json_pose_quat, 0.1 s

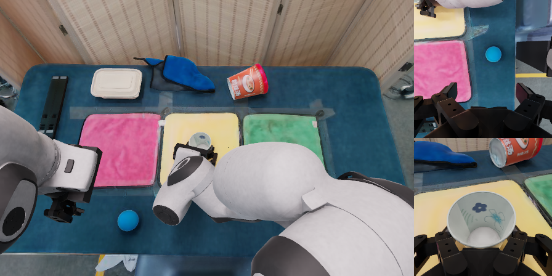R 549 17 42, 78 -18 -59, -21 -98 2, 66. L 330 246 307, 1 1 -100, -100 4 -1, 85. Camera 215 -35 869, 41 4 -91, 5 -100 -2
{"right": {"position": [0.549, 0.017, 0.042], "rotation": [0.056, 0.888, -0.089, 0.447], "gripper": 0.066}, "left": {"position": [0.330, 0.246, 0.307], "rotation": [0.009, -0.694, 0.720, 0.001], "gripper": 0.085}}

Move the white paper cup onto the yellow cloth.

{"right": {"position": [0.551, 0.020, 0.041], "rotation": [0.043, 0.884, -0.086, 0.458]}}
